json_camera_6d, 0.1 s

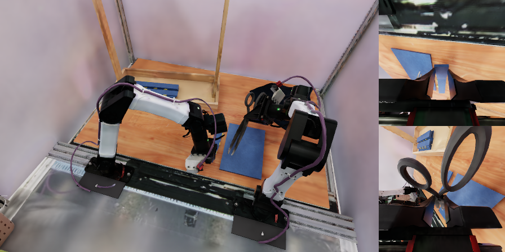R 247 -38 901, -67 -16 73, 66 32 68, 25. L 80 128 886, 22 80 56, -92 -2 39, 35. Camera 810, 0 -64 -77
{"right": {"position": [0.247, -0.038, 0.901], "rotation": [0.342, -0.933, 0.110, 0.662, 0.323, 0.676], "gripper": 0.025}, "left": {"position": [0.080, 0.128, 0.886], "rotation": [-0.321, 0.605, -0.729, -0.921, -0.020, 0.389], "gripper": 0.035}}

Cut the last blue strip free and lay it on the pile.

{"right": {"position": [0.248, -0.044, 0.898], "rotation": [0.331, -0.936, 0.120, 0.622, 0.312, 0.718], "gripper": 0.000}, "left": {"position": [0.080, 0.128, 0.886], "rotation": [-0.320, 0.605, -0.729, -0.921, -0.020, 0.388], "gripper": 0.020}}
